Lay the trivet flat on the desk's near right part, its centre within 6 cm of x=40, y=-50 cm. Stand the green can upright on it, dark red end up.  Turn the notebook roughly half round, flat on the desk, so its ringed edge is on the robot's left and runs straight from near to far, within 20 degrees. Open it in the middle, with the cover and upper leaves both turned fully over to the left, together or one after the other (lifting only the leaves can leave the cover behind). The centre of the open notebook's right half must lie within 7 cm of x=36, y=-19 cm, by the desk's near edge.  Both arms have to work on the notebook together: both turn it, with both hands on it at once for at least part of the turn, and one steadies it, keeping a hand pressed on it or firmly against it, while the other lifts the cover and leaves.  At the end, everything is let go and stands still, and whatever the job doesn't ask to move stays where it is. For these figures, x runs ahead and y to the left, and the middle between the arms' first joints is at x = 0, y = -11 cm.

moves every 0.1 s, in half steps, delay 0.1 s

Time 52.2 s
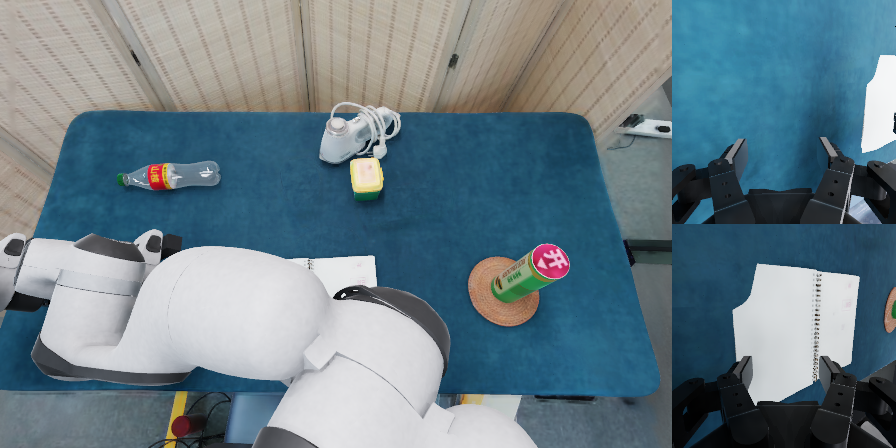C567 R449688291566575504575434504058e505587246 L385694290557582504582443505060e406555229

R510476497
R512466499
R510468499
R510482497
R508490498
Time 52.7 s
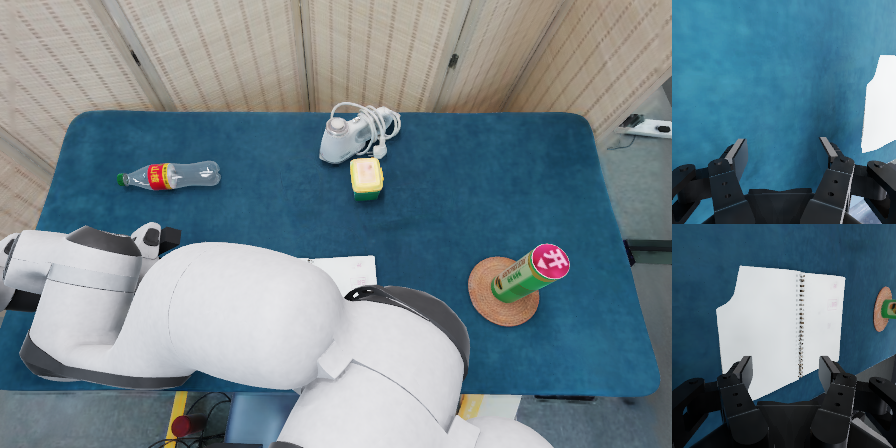C567 R451682291566575504575434504058e507583245 L385694290557582504582443505060e406555229

R506486500
R504484500
R506484498
R506488498
R504492498
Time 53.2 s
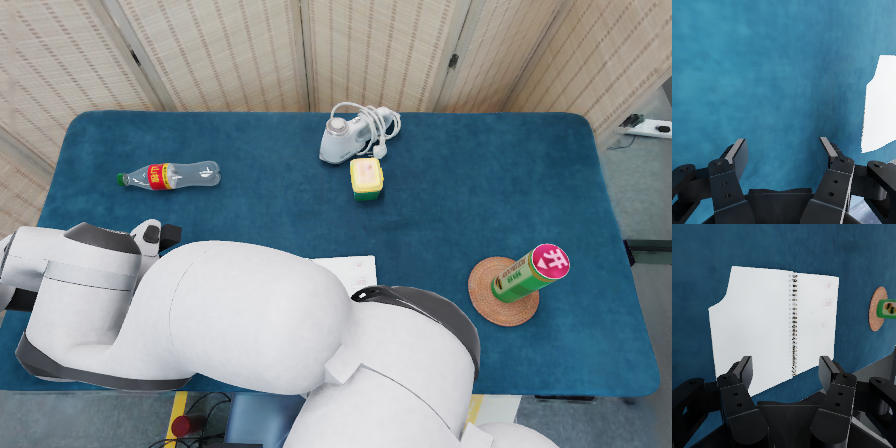C567 R452679291566575504575434504058e509581245 L385694290557582504582443505060e406555229

hold
hold
hold
hold
hold
